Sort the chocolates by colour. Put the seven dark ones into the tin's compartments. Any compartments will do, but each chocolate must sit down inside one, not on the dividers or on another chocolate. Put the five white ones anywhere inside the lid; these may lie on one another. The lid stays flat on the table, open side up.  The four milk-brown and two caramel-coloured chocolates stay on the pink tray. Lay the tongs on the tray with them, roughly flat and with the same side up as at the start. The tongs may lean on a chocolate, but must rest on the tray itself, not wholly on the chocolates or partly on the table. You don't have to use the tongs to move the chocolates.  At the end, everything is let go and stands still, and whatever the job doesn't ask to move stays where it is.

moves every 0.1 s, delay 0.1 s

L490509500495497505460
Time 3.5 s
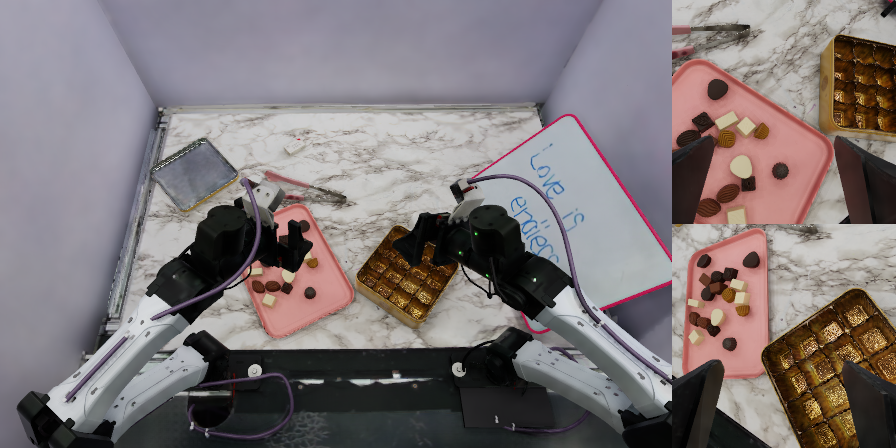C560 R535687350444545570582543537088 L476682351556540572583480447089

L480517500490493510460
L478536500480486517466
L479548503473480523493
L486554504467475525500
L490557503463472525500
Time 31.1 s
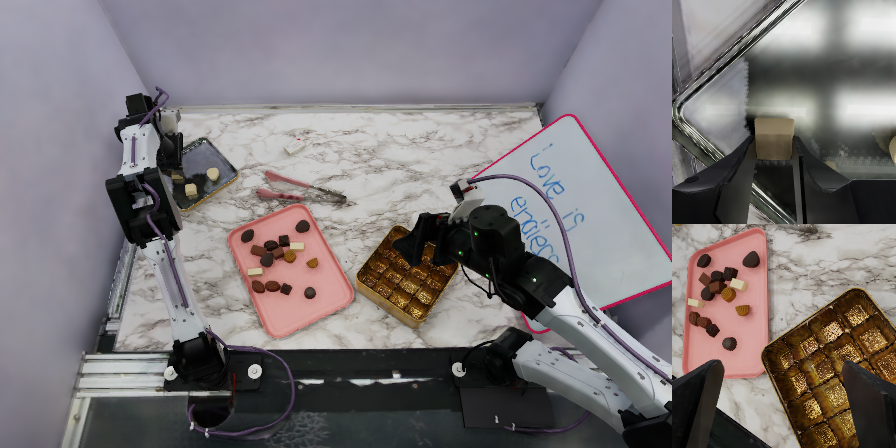C560 R535687350444545570582543537088 L388733427498591542600500505026

L499496500
L499496500
L499496500
L499496500
L499496500
L499496500
L499496500501500500514
L500496500501500500507
L501480500501501500505
L502464502
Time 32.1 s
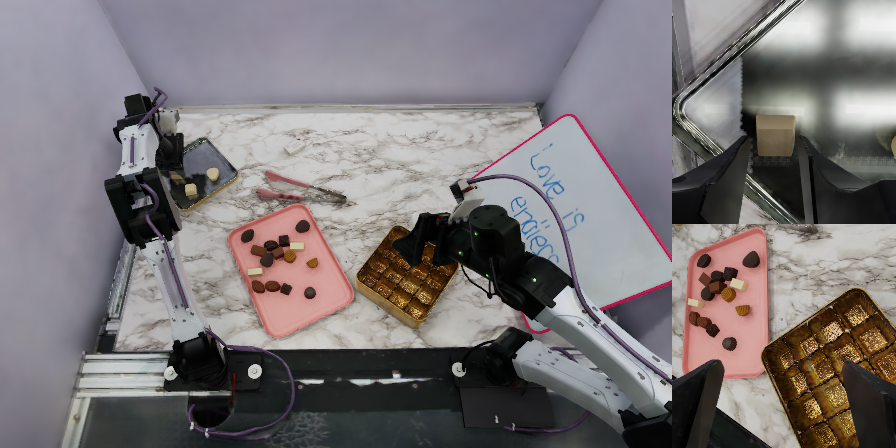C560 R535687350444545570582543537088 L388733426498591542600500506033

L522455490500510500500
L541450478500518500500
L564466460497529500500
L580481454496537500500
L588496456496544500500
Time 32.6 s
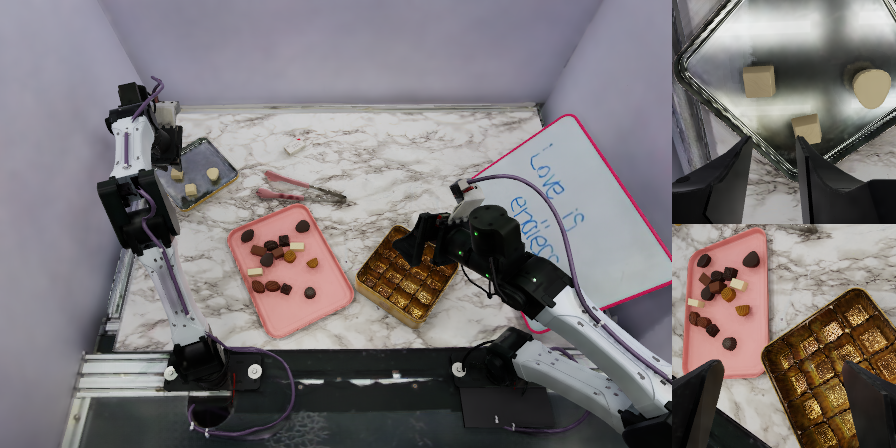C560 R535687350444545570582543537088 L395718418502591542600501494033

L586506461497547500500
L580509462498549500500
L578507461498550501500
L577504460499551501500
L578502458499552501500
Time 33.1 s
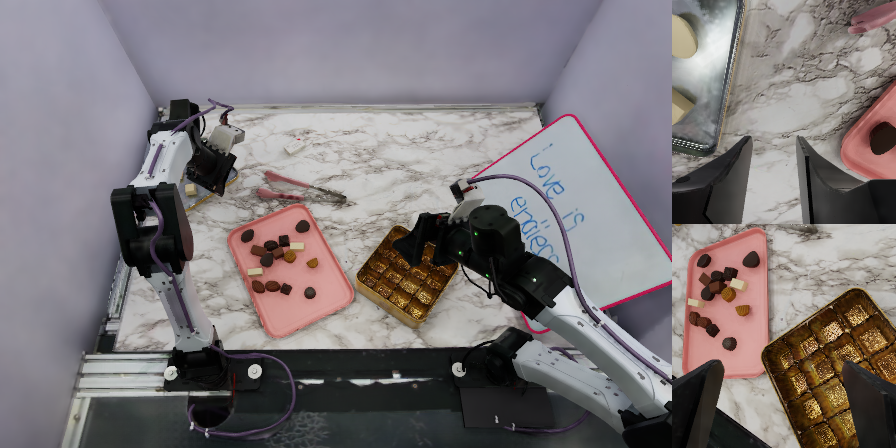C560 R535687350444545570582543537088 L427717400521593531582500443033

L580504454498552501500
L579506449496550501500
L577508445495547502500
L575509444494544502500
L570513446494538502500
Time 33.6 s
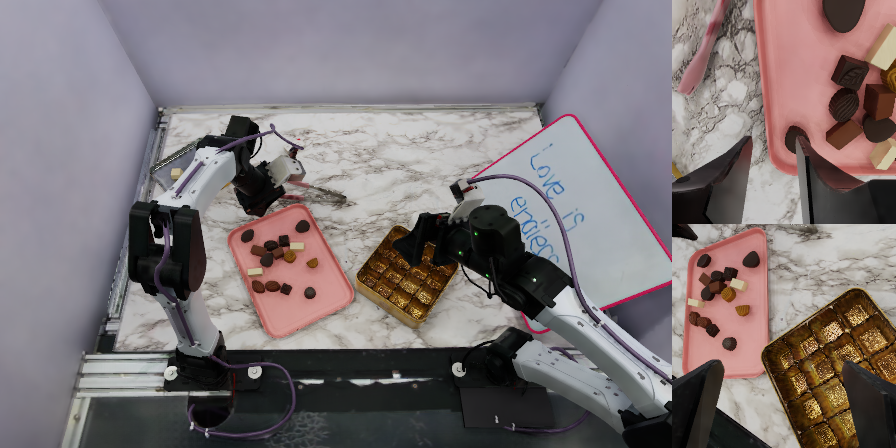C560 R535687350444545570582543537088 L459716382533593515531504405033

L565516449494533502500
L544524461494523502500
L527529474495514502500
L511523488496507501500
L506517495497504500500
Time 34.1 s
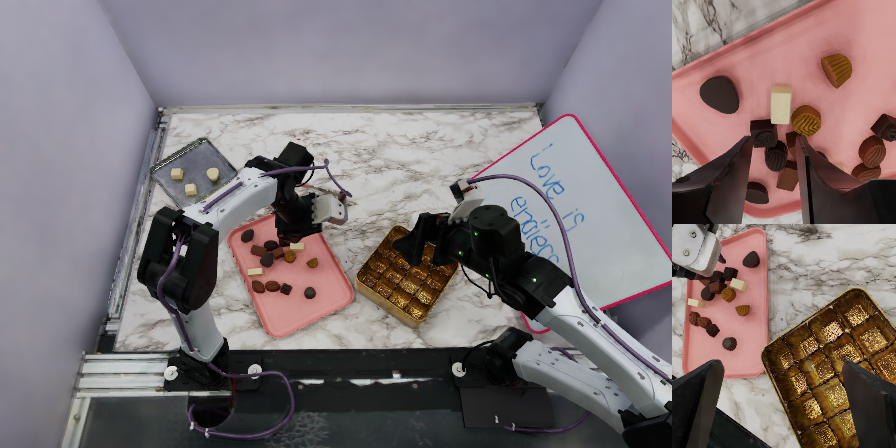C560 R535687350444545570582543537088 L476721369534594502503501400033

L506511497498504500500
L506511496497503500500
L505511494496503501500
L504510494496503501500
L504510494496503501500
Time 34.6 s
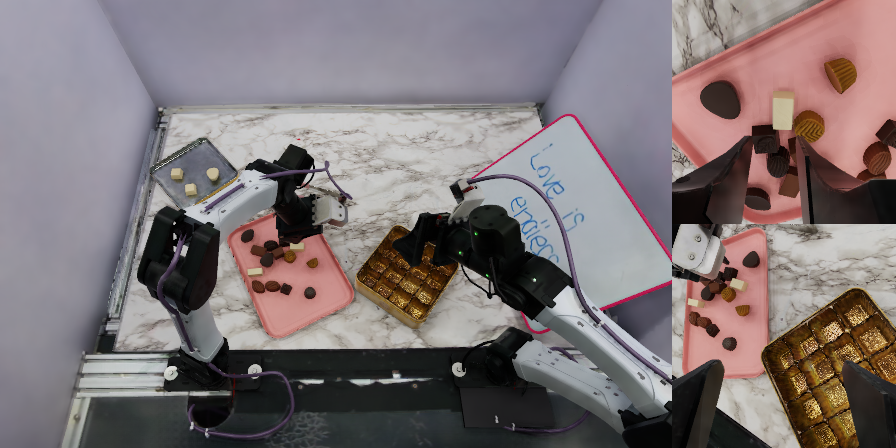C560 R535687350444545570582543537088 L476721370534594504503503400033

L503510494496502501500
L502509495496502501500
L501505496497501500500
L499501498
hold
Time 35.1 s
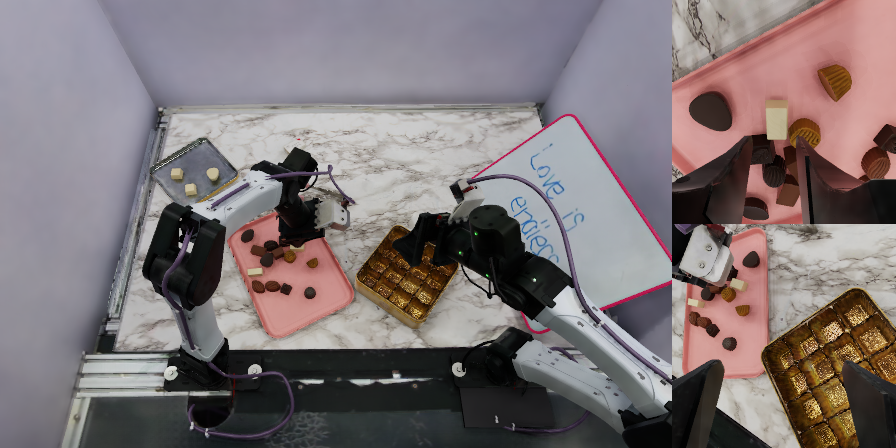C560 R535687350444545570582543537088 L477724369534594500500500400033

L499499499
L499499499
L499499499
hold
hold
hold
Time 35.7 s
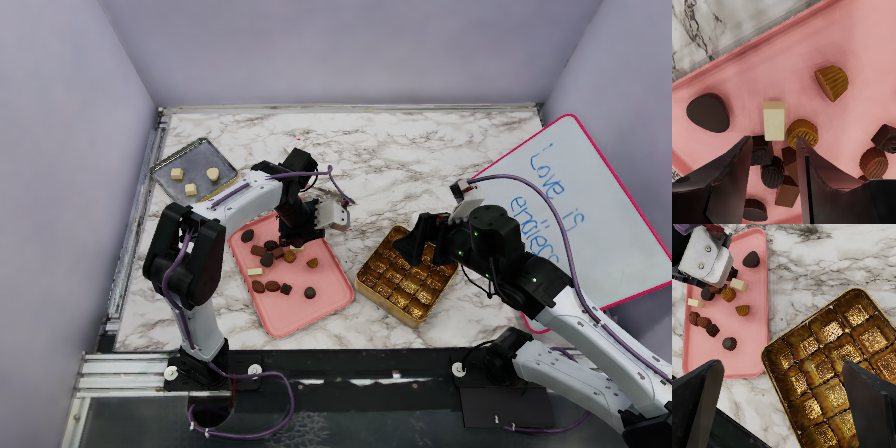C560 R535687350444545570582543537088 L477724368534594499500499400033

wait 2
L501504504502499500500
L502509507503498499500
L502515507503498499500
L502520507502498499500
L501523505
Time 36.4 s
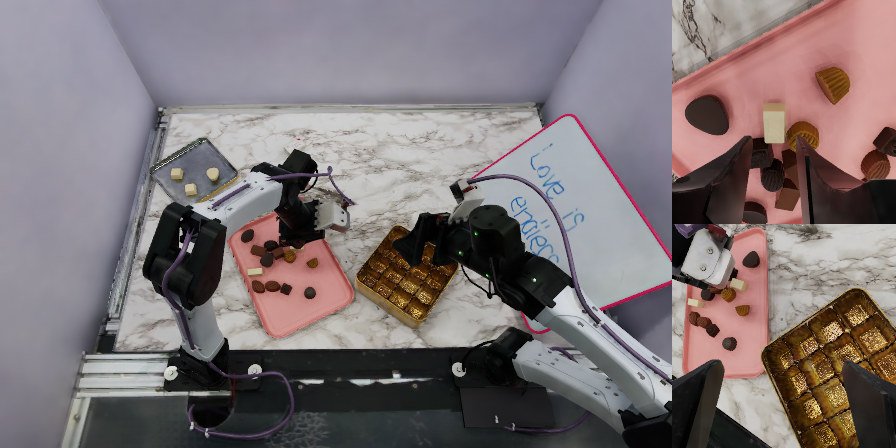C560 R535687350444545570582543537088 L477726368534594499500499400033

L501523505
L500520503501498500500
L499516502
L500511503
L500508503
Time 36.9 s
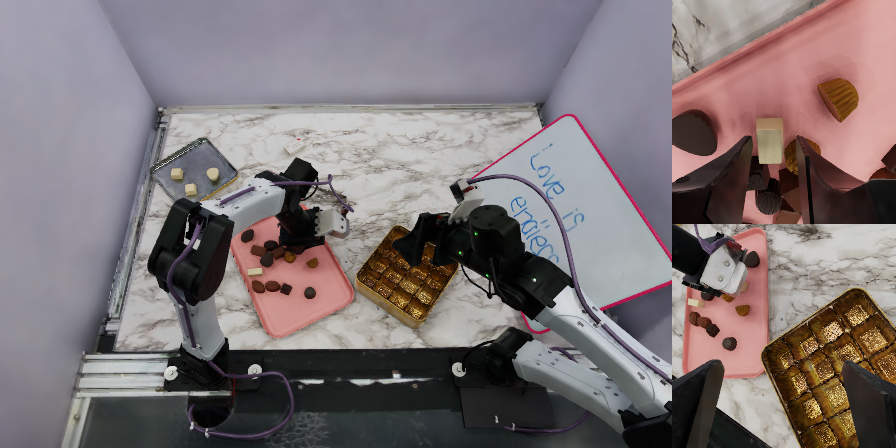C560 R535687350444545570582543537088 L477732368534594498500498400033

L501505505
L501504505
L500504504
L500504503
L499503501
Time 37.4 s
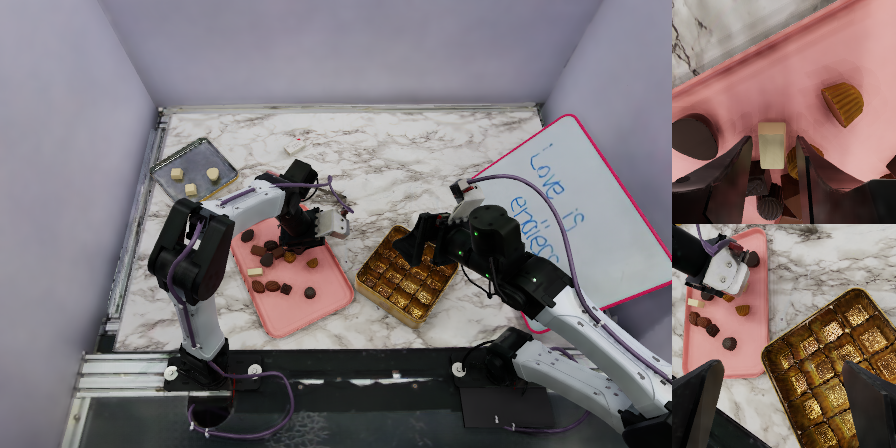C560 R535687350444545570582543537088 L477733368534594500500500400033

L499502501
hold
hold
hold
hold
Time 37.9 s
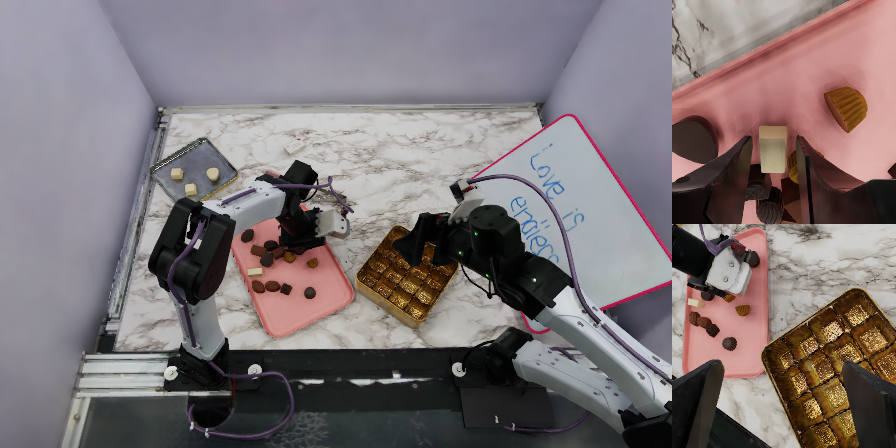C560 R535687350444545570582543537088 L478734368535594500501500400033

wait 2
L498500500499500501477
L498500501499500501477
L499500501499500501483
L499498501500500501491
L499484501500500501491
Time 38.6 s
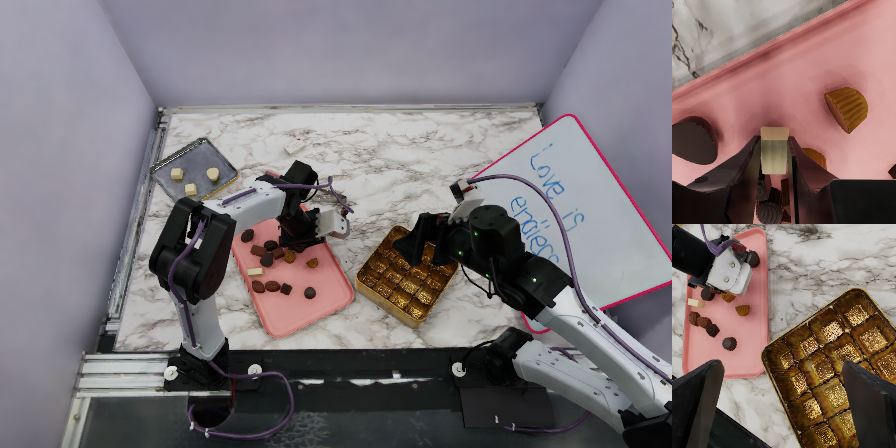C560 R535687350444545570582543537088 L478734368534594500501500400019

L499470501500500501491
L495446506500496500490
L491426512501492498490
L473427527502486495490
L455436538502480494490
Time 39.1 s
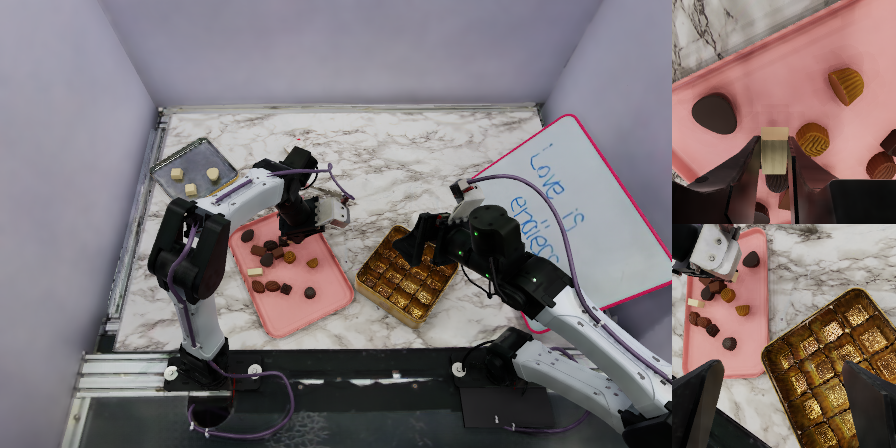C560 R535687350444545570582543537088 L476720374534594502507500400019

L441459545501476493490
L439478547499475492490
L445492549499475490490
L449498552500474489490
L450495556503472488490
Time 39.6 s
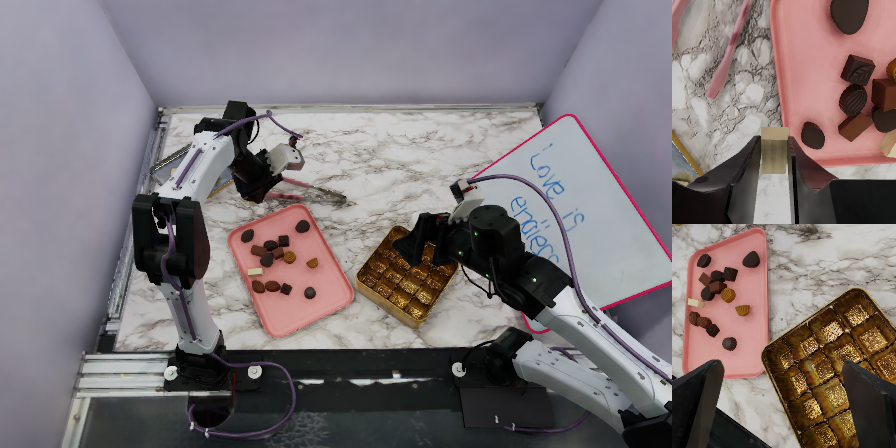C560 R535687350444545570582543537088 L451711392535592516539501408019

L450489560506470488490
L449487563509470488490
L449487566510469489490
L449488567511470490490
L448488569511470491490
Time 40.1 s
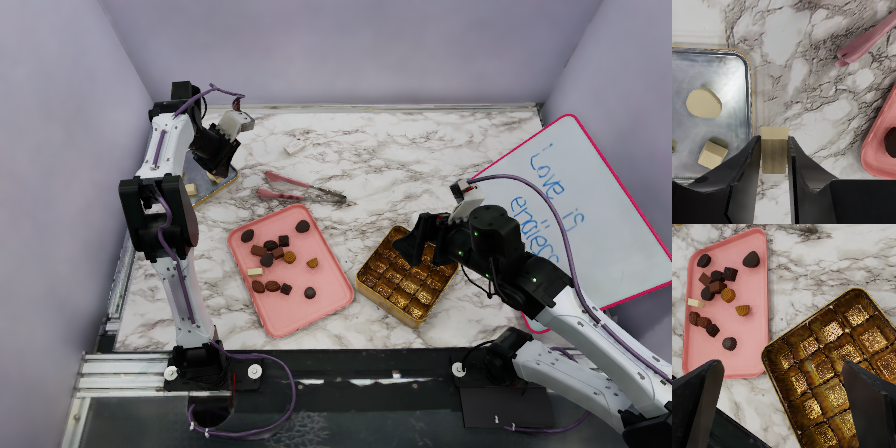C560 R535687350444545570582543537088 L426713414532589533572500430019

L449496568512472492490
L449504565511473493490
L459523553511476494490
L468535546512478496490
L484536528510484497490
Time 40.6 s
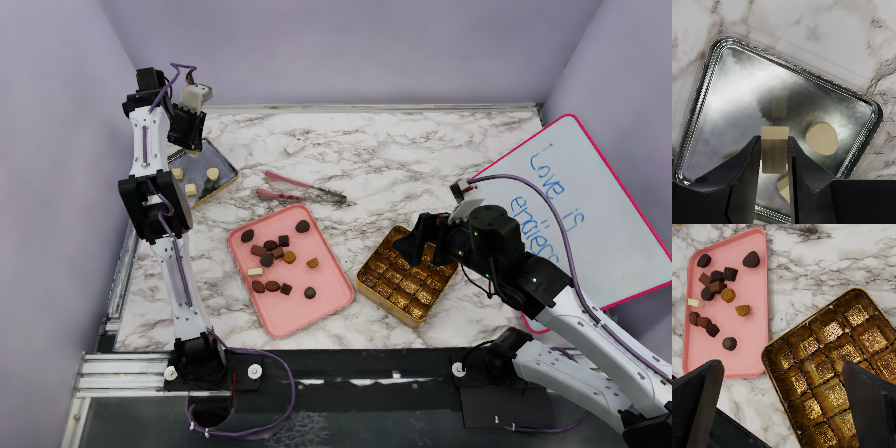C560 R535687350444545570582543537088 L404722436522583551592499461019

L492526524511489499490
L497513519510493500490
L498502515508496501490
L498493513507498502490
L499492509506499502490
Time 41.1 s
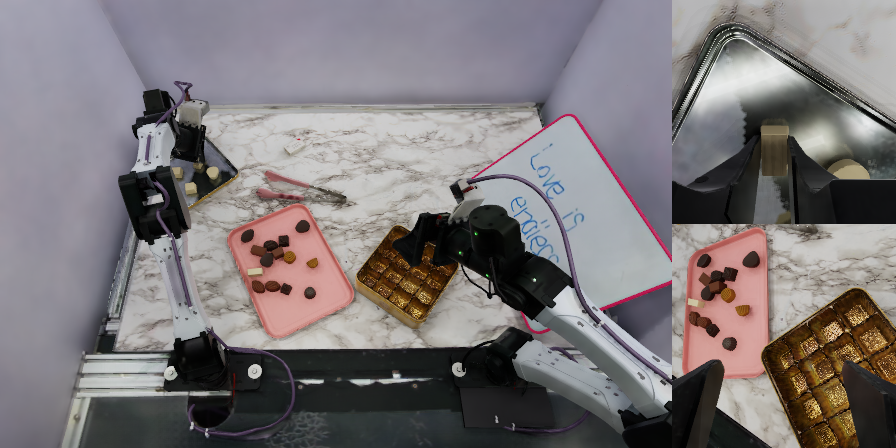C560 R535687350444545570582543537088 L403733439519582554596497470019

L500492508505499502490
L500492507505500502490
L501492506504500501490
L501492506504500501490
L501492505504500501490
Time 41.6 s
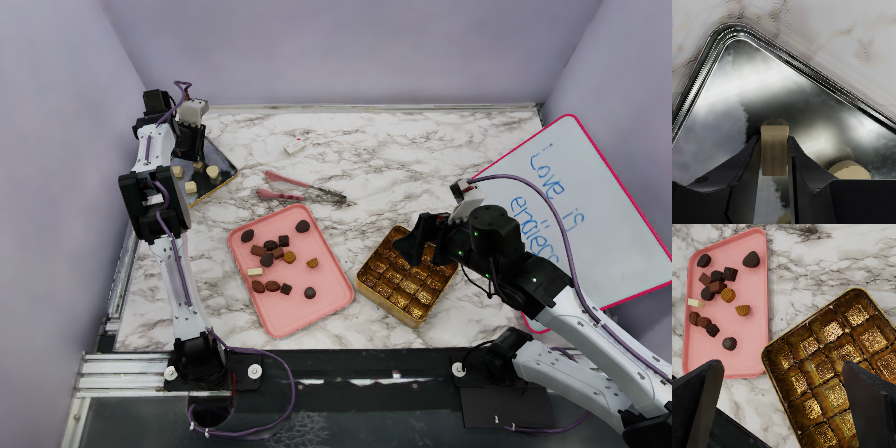C560 R535687350444545570582543537088 L403733439519581556596498471019

L501492504503500501490
L501492503
L501493503
L501493503
L501493503
L501493503
L500493503
L500493503
L499493502
L500493502
L500493502
L500494502
L500494502
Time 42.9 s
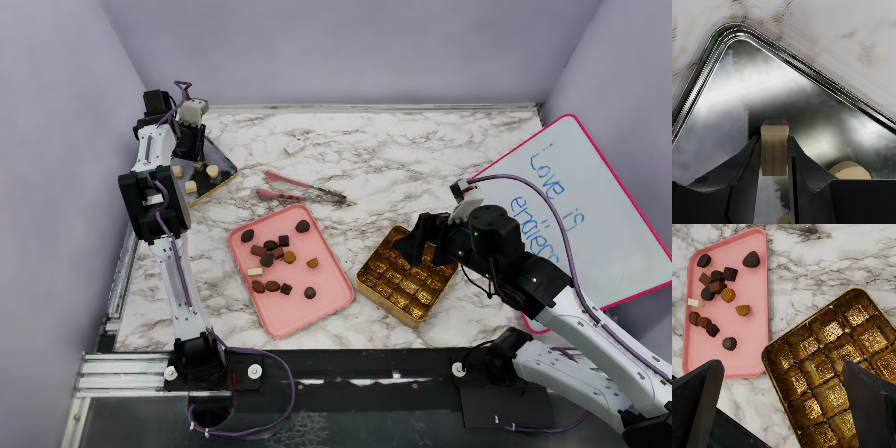C560 R535687350444545570582543537088 L402733440518580557596499471019

L500494502
L500495502
L500497502
L500498502
hold
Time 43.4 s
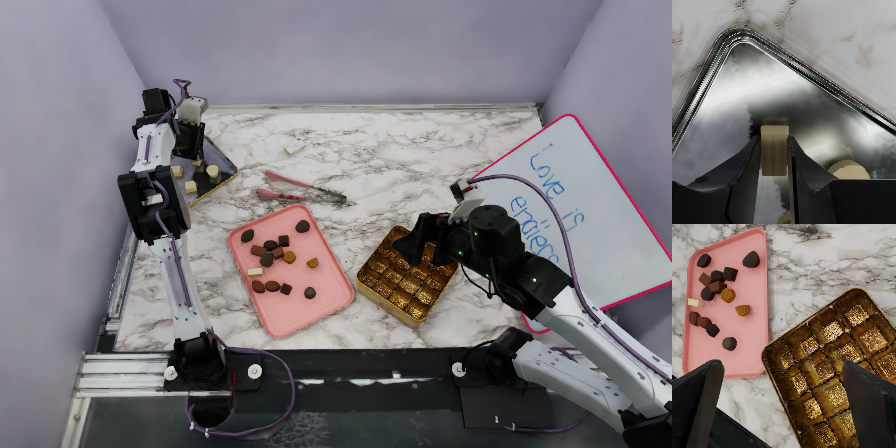C560 R535687350444545570582543537088 L402731440517580558596500471019

hold
L500502499
L501503498
L501503498
L501503499
L501503498
L501503498
L501503498499500500523
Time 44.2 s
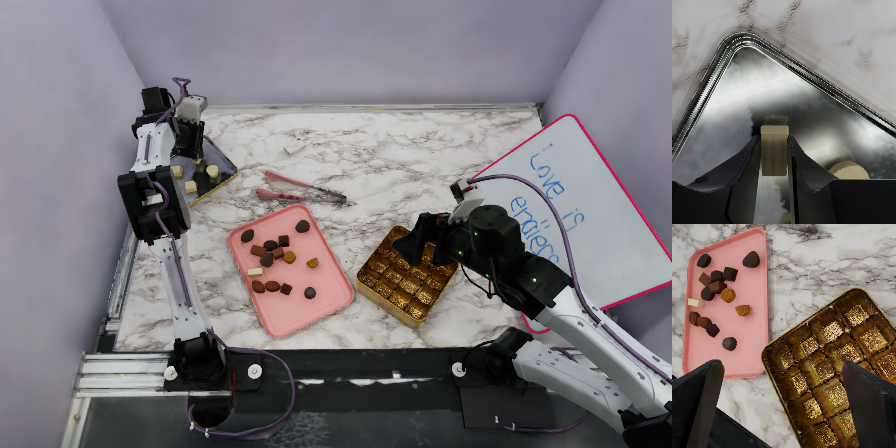C560 R535687350444545570582543537088 L402731441517579558596500471019

L501503499499500500523
L501486497499500500521
L502469496
L515462475497501500500
L529458454496501501500
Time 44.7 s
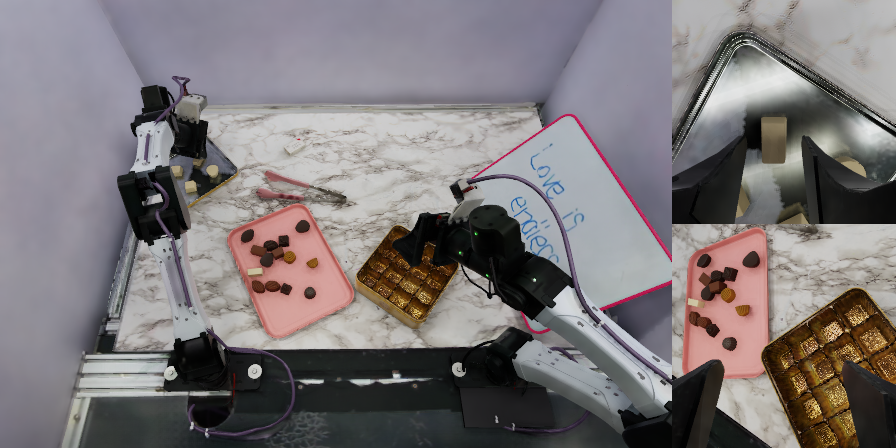C560 R535687350444545570582543537088 L402726441517579558596500471041

L543472431493501502500
L549483426493501503500
L547496431493501504500
L543508432492500504500
L540514431490499504500
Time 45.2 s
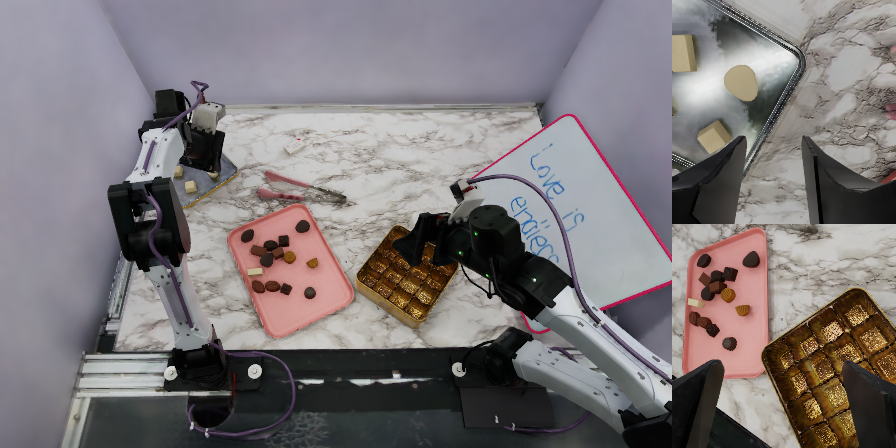C560 R535687350444545570582543537088 L421715415519584551594499466041

L539513429489499505500
L539509430490498505500
L540508429490498505500
L541510425489498505500
L540513422488497505500
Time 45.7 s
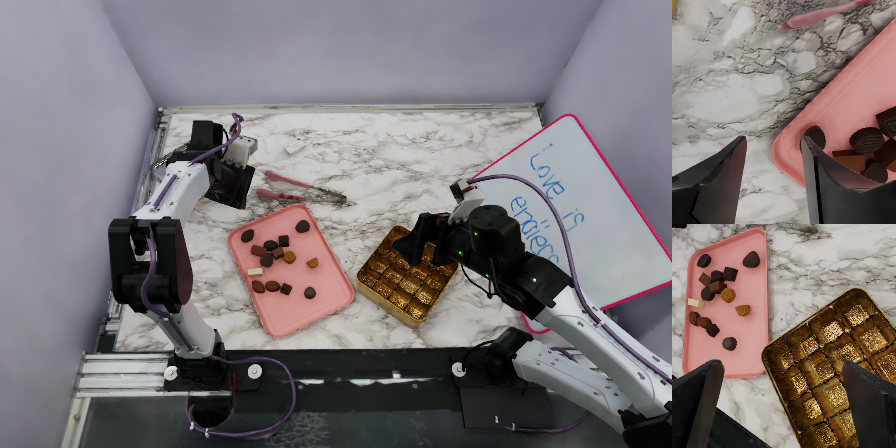C560 R535687350444545570582543537088 L442714386518588543593500462041

L536519423487496505500
L532524424486495506500
L519531443488494505500
L507537461489494505500
L495532479492493505500
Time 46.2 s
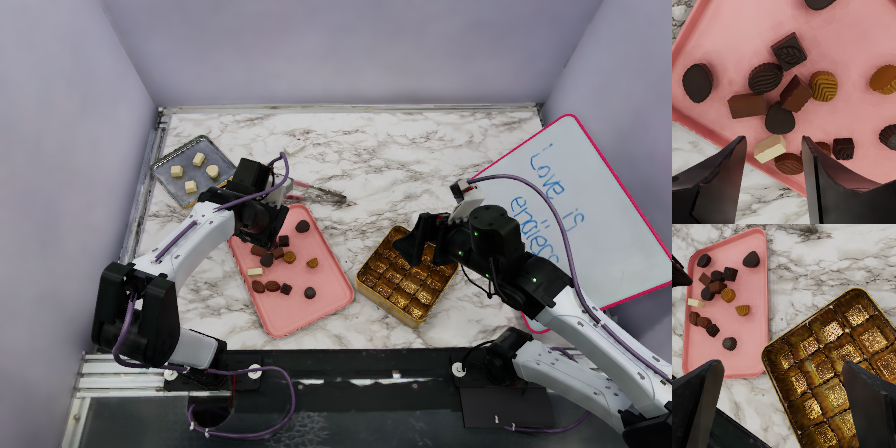C560 R535687350444545570582543537088 L458717363518592536591498459041

L491523491495494505500
L494515497497496504500
L495513499497497503500
L495513497496498503500
L495513496496498504500
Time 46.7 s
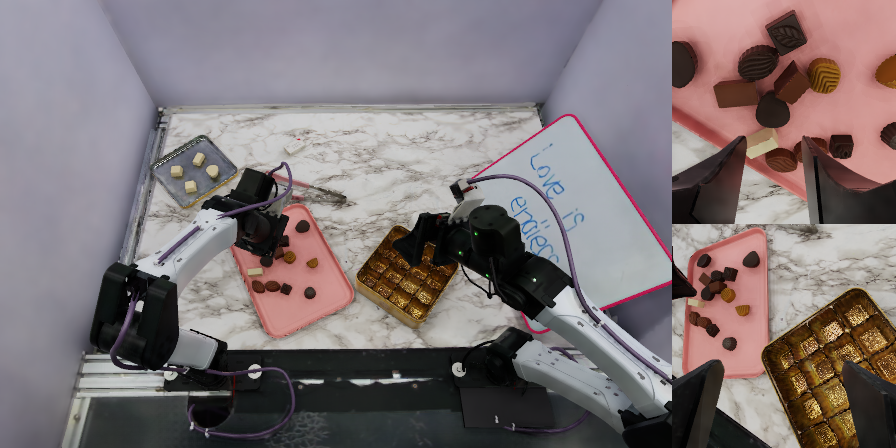C560 R535687350444545570582543537088 L457721361515593535593498463041

L495513496496499504500
L496512496496499503500
L497507497498500502500
L499502499
hold
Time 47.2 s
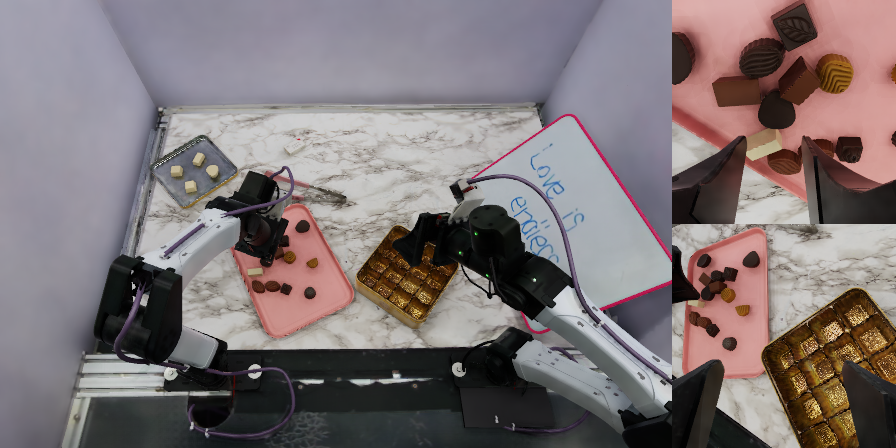C560 R535687350444545570582543537088 L456724360512594531593500464041

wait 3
L501503502501500499500
L502508504502500499500
L502513503
L502516503
L502517502
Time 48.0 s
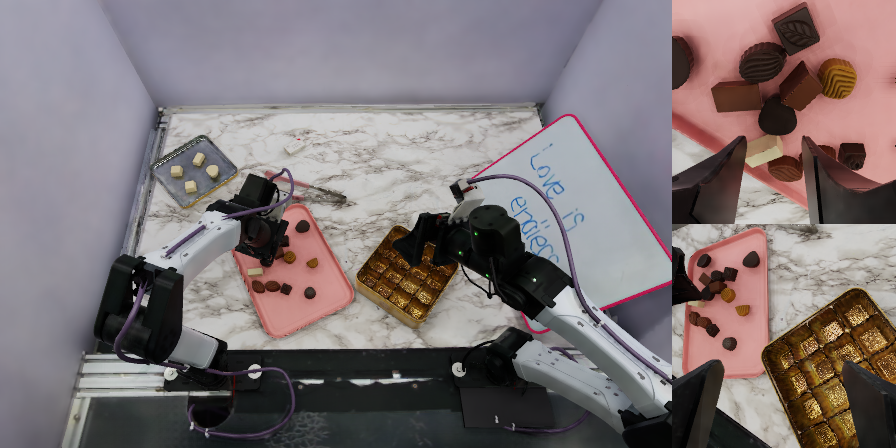C560 R535687350444545570582543537088 L456726360512594533593500464041

L502517502
L501515500500500500500
L500513499499500500500
L500509499
L500505500
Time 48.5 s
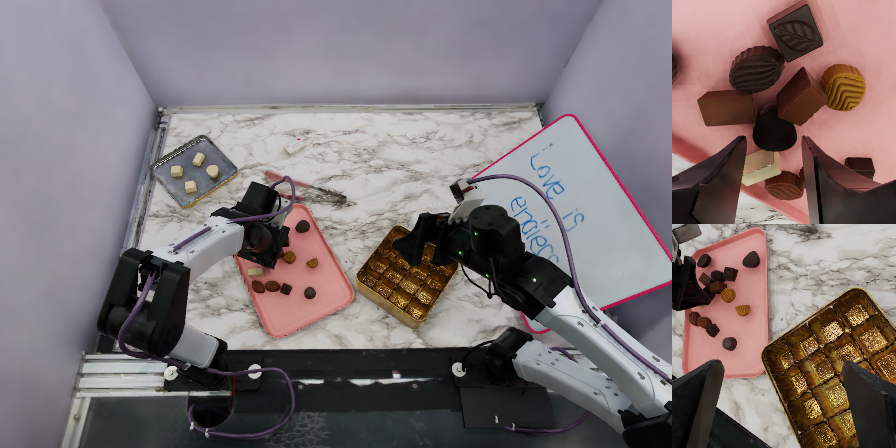C560 R535687350444545570582543537088 L456732359512594532593500464041

L500503500
L500502500
L500502500
L500502499
L500502499
L500502499
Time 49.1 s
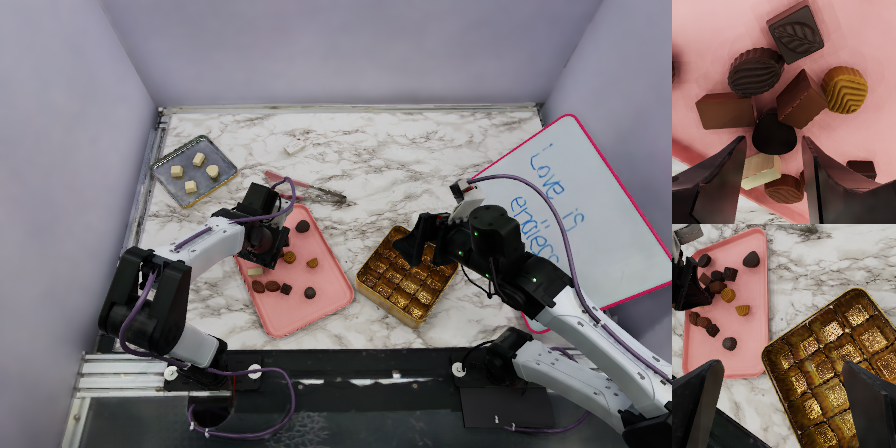C560 R535687350444545570582543537088 L456732359512594532593500464041

hold
hold
hold
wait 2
R518500497501506499500 L500500500500500500480
R535499493501512497500 L500500500500500500479
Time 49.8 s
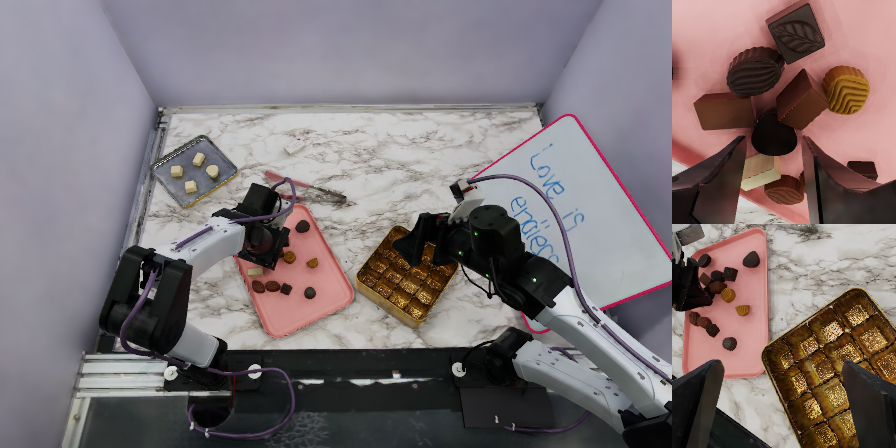C560 R536687350444545570582543538088 L456733359512594532593500464037

R562499487502524494500 L500500500500500500484
R583504484501535490500 L500499500500500500491
R597511483497546486500 L500486500500500500491
R603515483494553483500 L500473500500500500491
R607514483491559482500 L505449500500497500490
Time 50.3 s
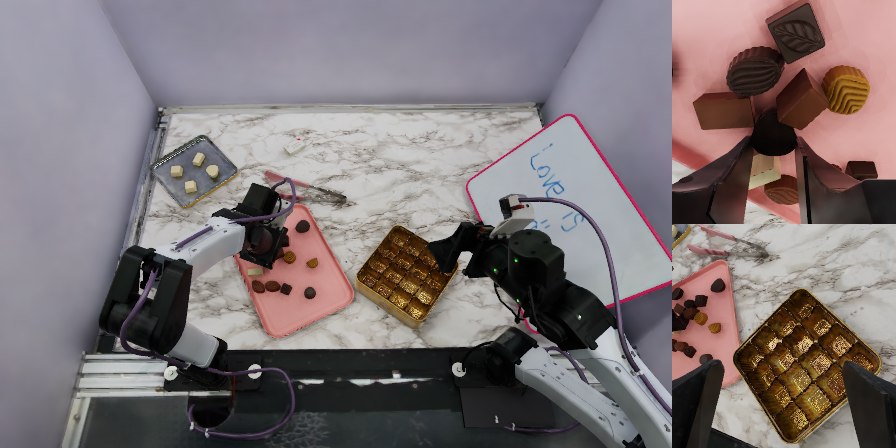C560 R556682345467540586591539516088 L456733359512594531593500464030

R610509481492562481500 L511426502501495500490
R613503479492564482500 L534424501502490499490
R614502477491565481500 L551437493500486500490
R613500475489563483500 L565465483497481501490
R604499473488556485500 L568485481494476502490
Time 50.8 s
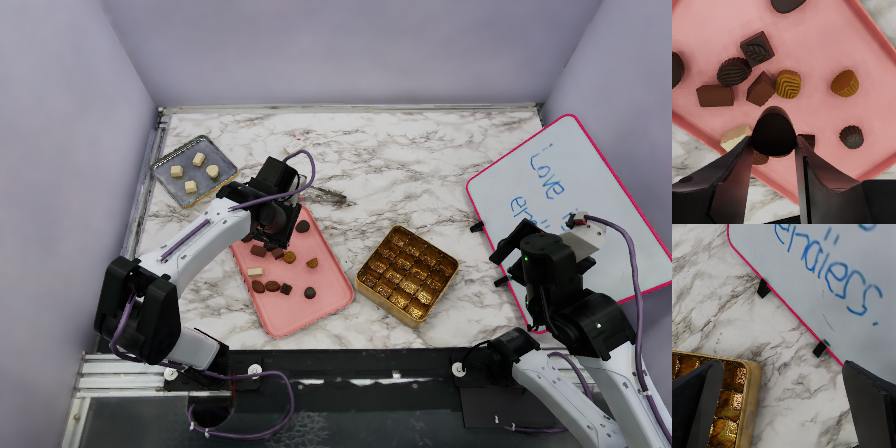C560 R593685340539549578581522446088 L469711361514592536595499467030

R593496476488545488500 L569496486495472503490
R582494484489534491500 L569495491497469503490
R562495495491520494500 L571492496501469502490
R548495501493511495500 L571491497502469501490
R526493505497502496500 L565496497502472502490
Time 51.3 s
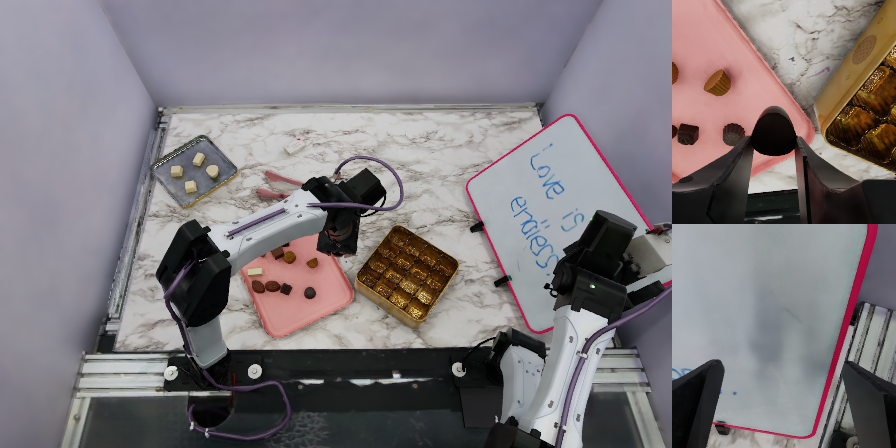C560 R627686330580552529533503406088 L502711356505595532599499489030

R513492505500498496500 L559502496501475503490
R506491503502498496500 L536510497501481504490
R504493502501499497500 L515515498501486504490
R503495500 L495509500501490504490
R503497499 L490499505502493503490
